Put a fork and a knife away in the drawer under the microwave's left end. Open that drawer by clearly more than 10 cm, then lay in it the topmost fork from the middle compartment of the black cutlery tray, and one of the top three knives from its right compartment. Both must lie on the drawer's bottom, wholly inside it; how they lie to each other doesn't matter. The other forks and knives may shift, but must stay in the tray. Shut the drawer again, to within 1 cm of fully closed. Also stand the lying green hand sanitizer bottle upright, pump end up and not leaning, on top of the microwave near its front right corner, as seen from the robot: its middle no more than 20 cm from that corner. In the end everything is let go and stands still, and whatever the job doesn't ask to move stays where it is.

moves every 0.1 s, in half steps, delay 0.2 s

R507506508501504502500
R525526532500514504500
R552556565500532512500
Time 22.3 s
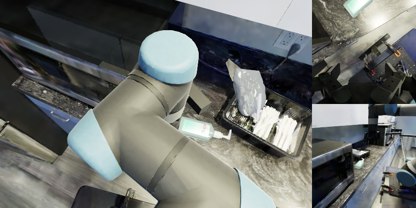C560 R504617299498600500558501418085

R581594599498550517500
R610636625498568524500
R633676640497584530500
R608648610495568524500
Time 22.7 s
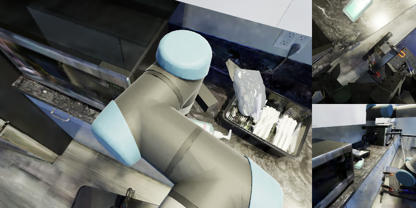C560 R509622306495600501548503413085

R614672607495574526500
R616692599493578527500
R617714594492582530500
R591672569494566525500
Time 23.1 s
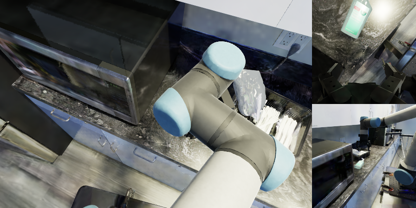C560 R523641321485599503519506402085

R582670557494562525500
R565652541493554520500
R551626528494544517500
R533592518495530512500
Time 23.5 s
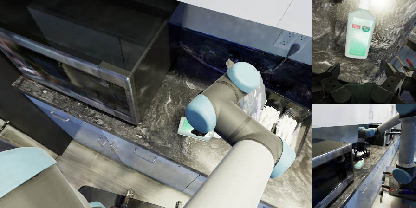C560 R536663331475597506488504401085

R518558508496518509500
R508534502497510506500
R502520499498506504500
R499512498
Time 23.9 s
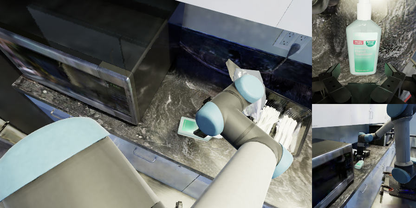C560 R541674334471595509474501403085

R499508498
R499506498
R499504498
hold
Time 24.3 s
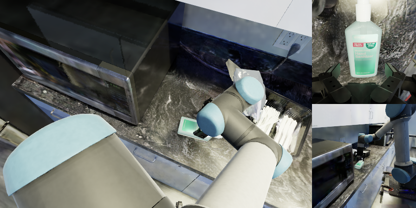C560 R541676334471595509472500404085

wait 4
R496510500
R491518501
R488526503
R486532504
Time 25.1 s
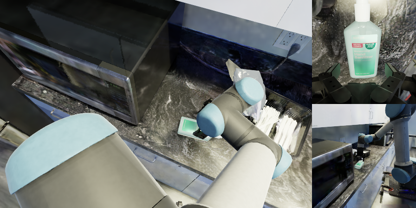C560 R541677334470595508472500404085

R486532504
R488526503
R490524503
R490524503
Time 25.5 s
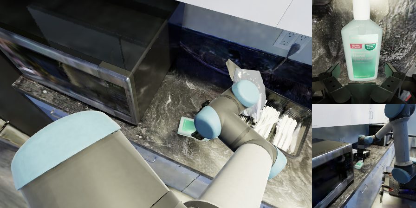C560 R540680334470595508472500404085

R492522502
R493522504
R493520504
R493518504
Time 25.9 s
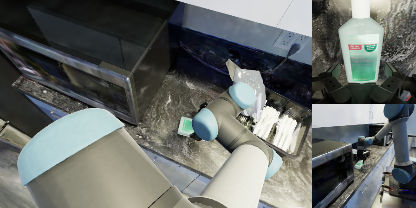C560 R539683334470595508472500404085

R493518504
R493516504
R495514503
R495512503
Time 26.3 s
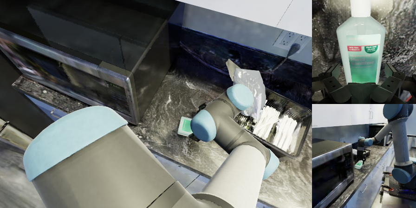C560 R538685334470595508472500404085

R495512503
R495510503
R495510503
R497508502
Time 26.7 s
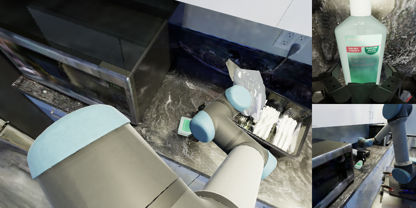C560 R537687334470595508472500404085

R497506502
R497506502
R497506502
R497508502
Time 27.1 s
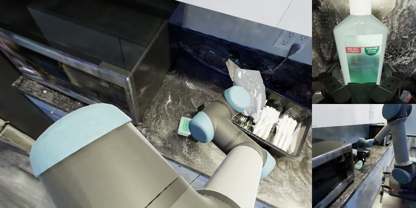C560 R537688334470595508472500404085

R497508502
R497508502
R498504501500500500460
R499500503500500500460
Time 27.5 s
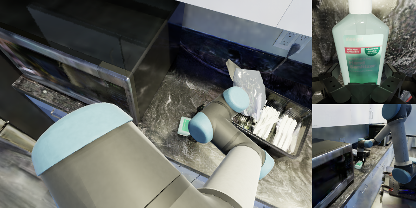C560 R537689335470595508472500404085

R501498502500500500460
hold
R501498502500498500460
R501498502500498500460
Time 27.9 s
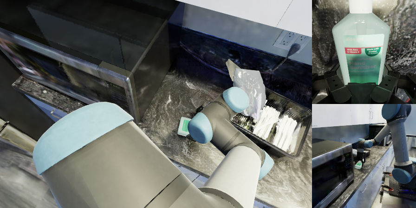C560 R537689335470595508472500404073

R501484502500500500460
R501470502
R496428493506492487490
R491388484513482474490
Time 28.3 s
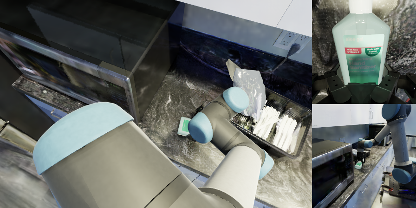C560 R537689334470595508472500404072

R485368479519474461490
R480362474521468453490
R477366472524464449490
R474370471524464446490
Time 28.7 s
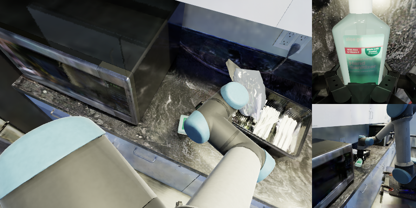C560 R536679333477597510478505403072

R472372472526464445490
R472374472526464445490
R472376472526462445490
R472376472526462445490
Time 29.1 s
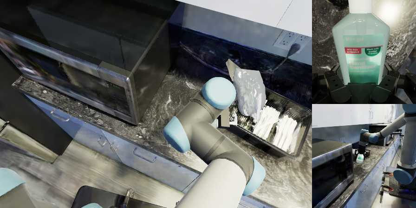C560 R532664329496598518495518402072

R470376473525462444490
R470374473525464444490
R467374475525464444490
R465372479526464445490
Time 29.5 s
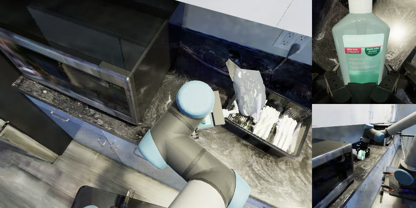C560 R529650326514595529515527405072

R460370484526464445490
R456368489526462445490
R450366497525462444490
R444364503525462444490
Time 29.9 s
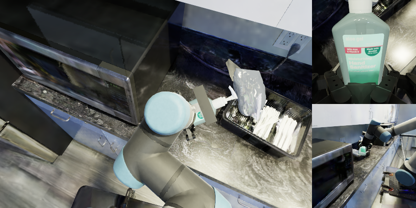C560 R525635324529586542536531412072

R436360514525464444490
R430356522526464445490
R421352532526464445490
R416350538526464445490
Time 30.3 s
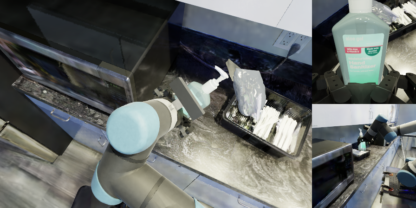C560 R519620324540573555556529422072

R411346545526464445490
R431378536521472457490
R427376538521472457490
R421376551521472460490
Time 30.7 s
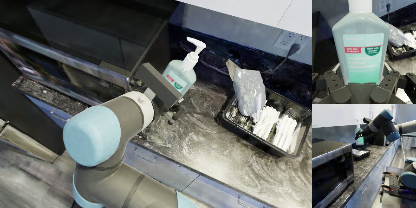C560 R509604329545558568572521434072

R411366566521472457490
R427392557518478467490
R422392573517480469490
R418394585515480470490
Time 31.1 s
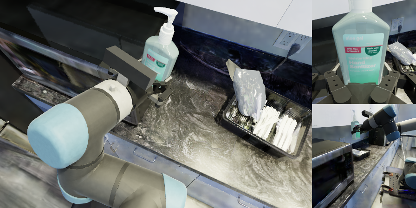C560 R500590334545545578582513445072

R408388605515480470490
R427410585512484477490
R422408592512486477490
R443432566510490485490
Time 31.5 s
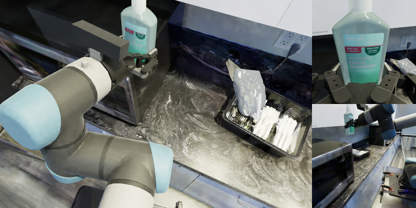C560 R490579344543534584588505453072

R460448547507494489490
R476466526506496494490
R486476513
R494482506
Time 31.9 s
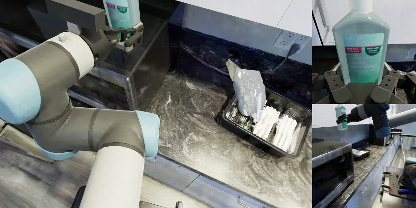C560 R483571353541529587590500457072

R497486502
R498488501
R500492500
R502496499
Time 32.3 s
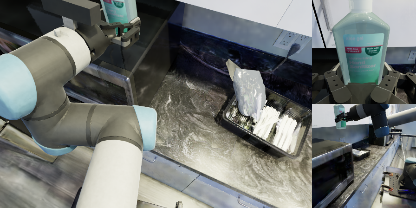C560 R482569354541527587591500458072

hold
hold
hold
R493532511
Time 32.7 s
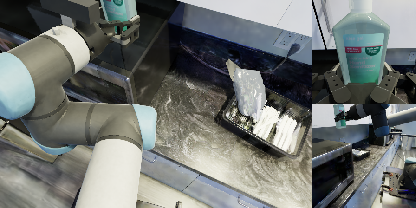C560 R482568354541527587591500458072

R473598537
R451666554
R443684554
R453652539
R466604522
R480562509
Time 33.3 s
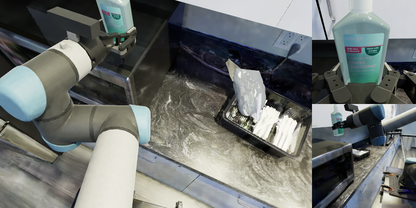C560 R477583360541526588591500458072

R490534503
R494520501
R497512499
R497508499
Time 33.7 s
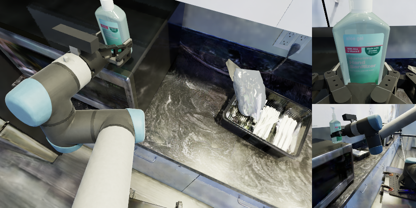C560 R474592362541526588591500458072

R500506500
R500502500
hold
hold
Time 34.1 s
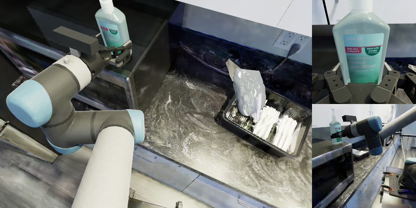C560 R474593362541527587591500458072

R500500500
R500502500
R500504500
hold
R500504500
R500506500
R500506500
R500506500
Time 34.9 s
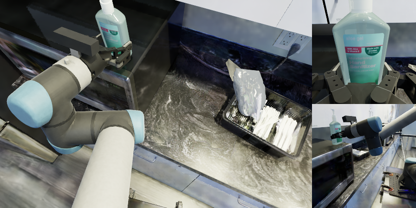C560 R474594362541527587591500458072

R500506500
R500506500
R500506500
R500506500
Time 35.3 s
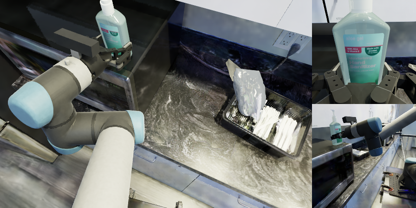C560 R474594362541527587591500458072

R500506500
R500506500
R500508500
R500506500
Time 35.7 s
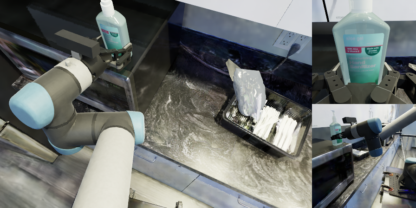C560 R474595362541527587591500458072

R500506500
R500508500
R500510500
R500510500
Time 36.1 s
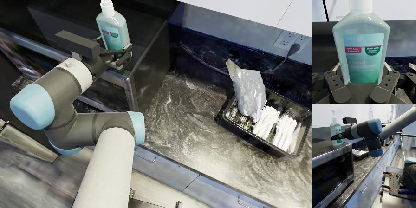C560 R474595362541526587591500458072

R500500500
hold
hold
R500498500
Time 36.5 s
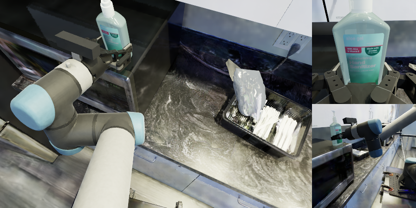C560 R474595362541526588591501458072

hold
R500498500500500500514
R500498500500500500513
R500498500500500500513
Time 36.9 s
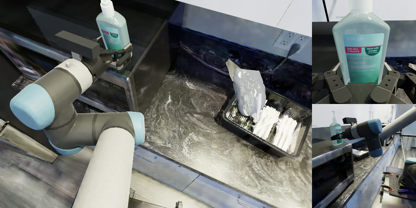C560 R474595362541526587591500458072

R500498500500500500513
R494490490500500500511
R490482478
R474458443
